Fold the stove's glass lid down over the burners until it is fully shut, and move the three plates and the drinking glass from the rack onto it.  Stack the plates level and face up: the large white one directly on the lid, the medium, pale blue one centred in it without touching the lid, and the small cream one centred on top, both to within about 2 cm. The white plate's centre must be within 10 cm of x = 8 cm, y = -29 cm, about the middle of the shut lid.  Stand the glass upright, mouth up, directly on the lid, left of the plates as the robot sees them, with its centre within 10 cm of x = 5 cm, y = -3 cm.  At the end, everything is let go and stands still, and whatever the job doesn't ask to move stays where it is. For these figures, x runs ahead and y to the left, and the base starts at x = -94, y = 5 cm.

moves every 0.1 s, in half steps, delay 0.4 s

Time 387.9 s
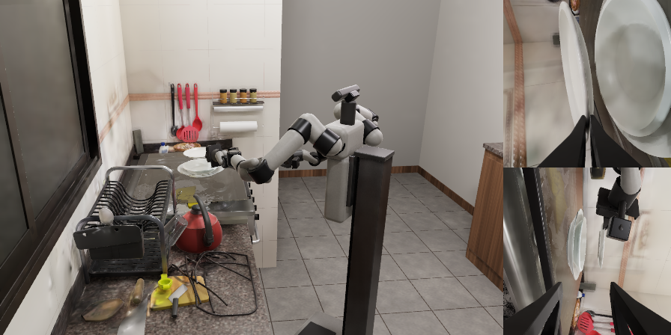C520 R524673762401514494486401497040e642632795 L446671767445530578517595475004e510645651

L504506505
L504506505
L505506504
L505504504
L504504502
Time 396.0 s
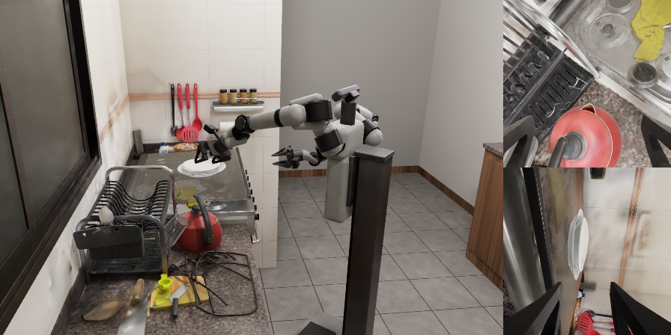C520 R524673762401514494486401497040e642632795 L454644669435569532564526572089e556581617

L499492428513470491500
L499494434510474493500
L498496430510472493500
L500506426514468489500
L501504437508474491500
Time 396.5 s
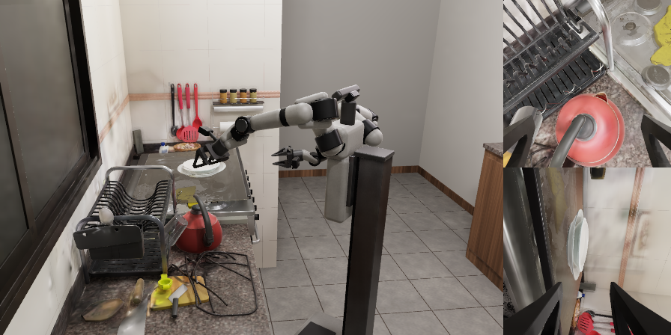C520 R524673762401514494486401497040e642632795 L453643655433570527549513586089e561580617

L501514437507474492500
L502528439514468489500
L499548428518462487500
L494552435516464488500
L497540462508478491500
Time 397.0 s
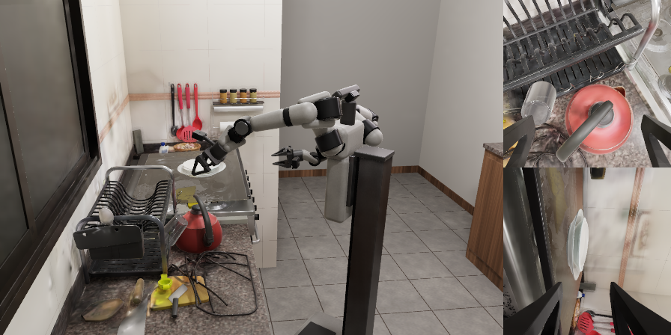C520 R524673762401514494486401497040e642632795 L452642641433571520530501595089e563579617

L497540470507480492500
L497540465510476493500
L498546460510474490500
L499528476505486494500
L500520483505488496500
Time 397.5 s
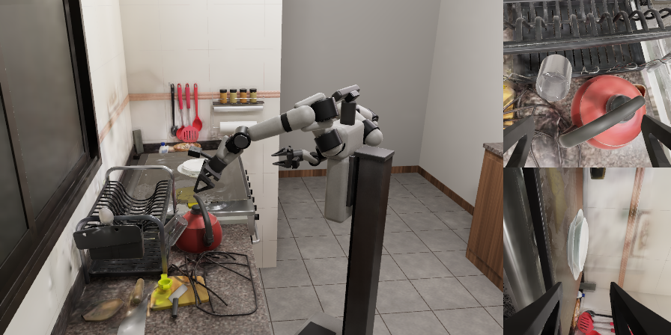C520 R524673762401514494486401497040e642632795 L452652629435575513505487599089e560580618

L500520480505488496500
L501524477504486495500
L499520481502488496500
L498518484502490496500
L500516483502492496500
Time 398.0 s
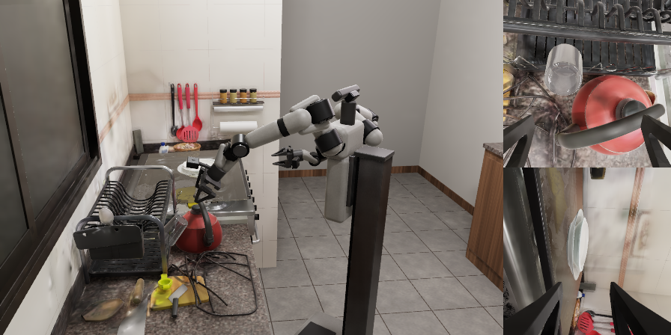C520 R524673762401514494486401497040e642632795 L452659623437577511491479597089e556582618

L503516483502492496500
L501514484502492496500
L501512487502492496500
L500508490
L502504493
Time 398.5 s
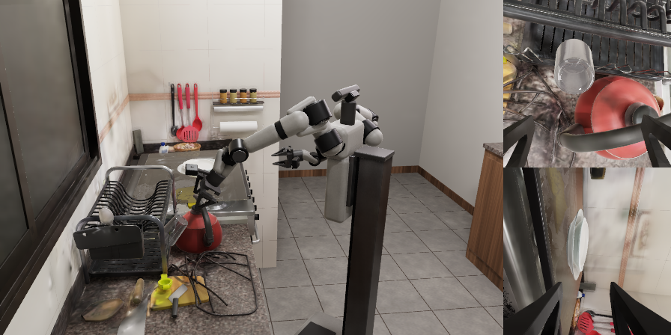C520 R524673762401514494486401497040e642632795 L451663620438578509484476596089e554583618

L502502493
L502502493
L502502493
L502502493
L501502494
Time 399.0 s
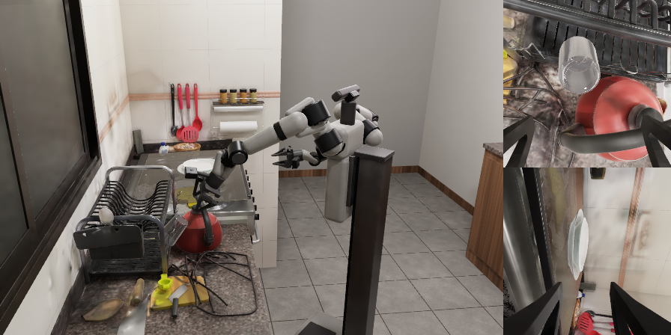C520 R524673762401514494486401497040e642632795 L451665619439579508481475595089e553583618

hold
hold
hold
hold
L487516499500500500490
L472534499502500499490
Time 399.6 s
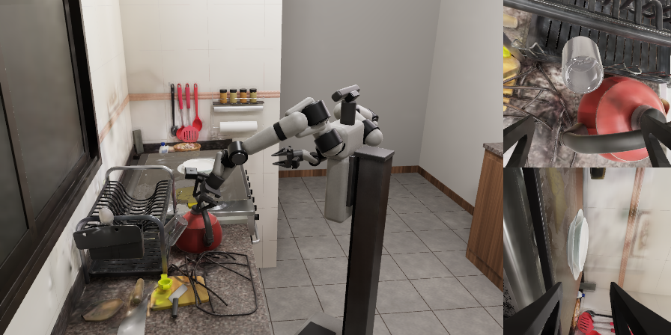C520 R524673762401514494486401497040e642632795 L451665619439579507479475595089e552584618

L464546505503500498494
L462546508
L458538514506502501500
L460538510
L464536509
L470532510503502500500
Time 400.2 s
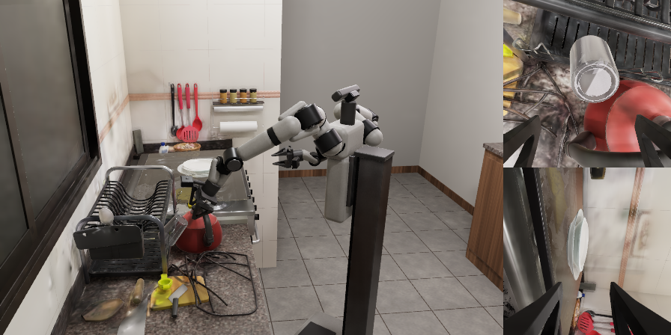C520 R524673762401514494486401497040e642632795 L447672616441580505477477594079e546587619

L480518510
L482512509
L480512507
L480514507
L489508508
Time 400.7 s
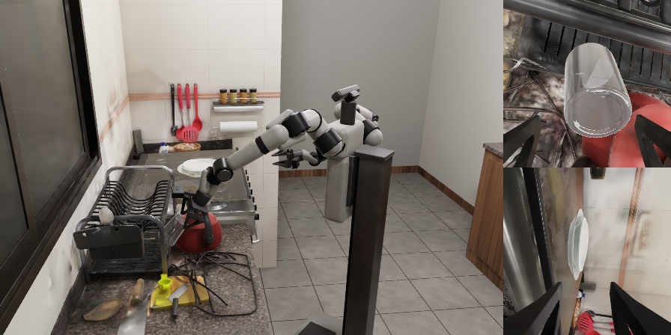C520 R524673762401514494486401497040e642632795 L440682617442581506476476594079e537594620

L488504507
L486502505
L485506506
L486508508
L483506507
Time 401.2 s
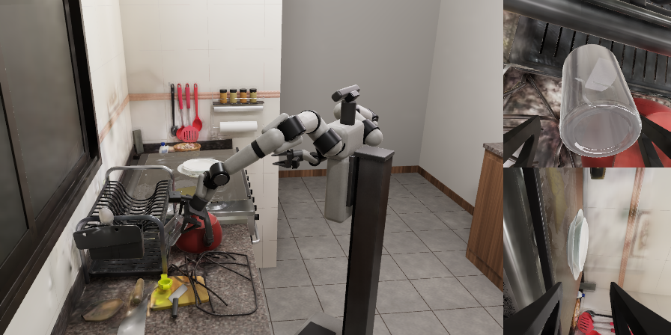C520 R524673762401514494486401497040e642632795 L437686617442581506476475594079e533597621

L488502507
L493498508501502502467
L495494506501502502467
L496494505501502502479
L497494502501502502487
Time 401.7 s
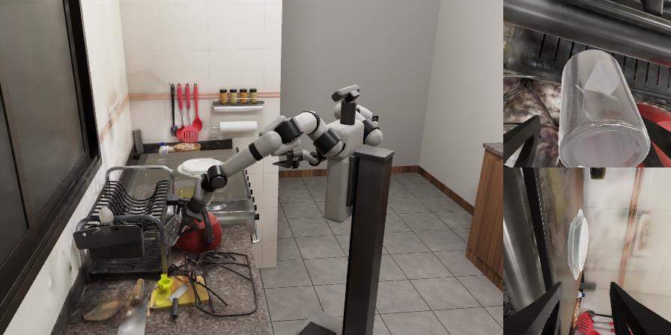C520 R524673762401514494486401497040e642632795 L435688617442581506475475594079e532599621

L497494502501502502487
L497494502501502502487
L497494502
L497496502
L497496502
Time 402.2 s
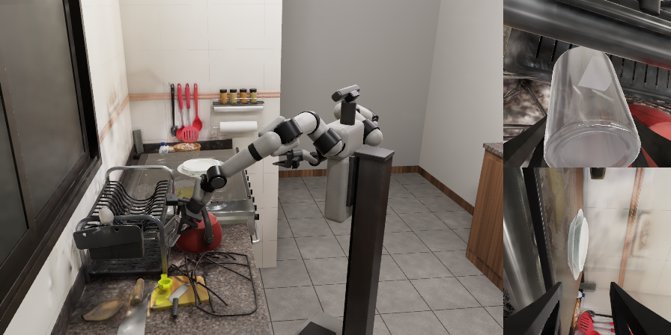C520 R524673762401514494486401497040e642632795 L435688617441581507476474594060e531600621

hold
hold
R491492502484498495540 L512482499
R481488501470496490540 L523468501
R474478505464494489537 L534454499
R474480502463494487518 L535448494
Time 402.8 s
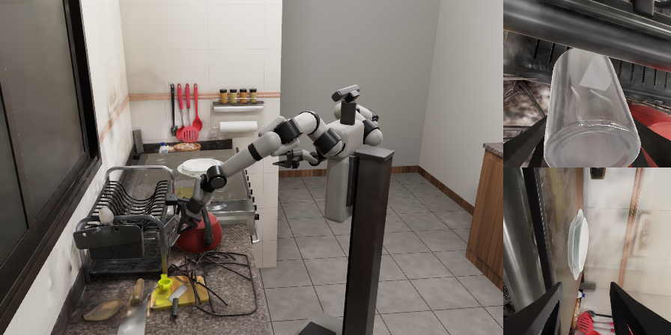C520 R524673762401514494486401497040e642631795 L434688618441580508476474594060e532599621

R475482503465494486508 L537444493
R475482503465494486500e483480507 L541444495
R474484505465496486500e480480507 L546440496
R472480506466496488500 L546436496
R483486497478496494500 L530456493
